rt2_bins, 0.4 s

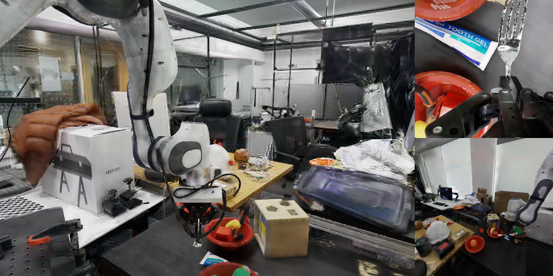R 540 39 106, 3 -1 -100, -79 61 -3, 8. Camera 160 -552 547, 56 80 -20, 82 -58 -1

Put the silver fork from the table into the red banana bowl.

0 172 138 130 128 128 126 254
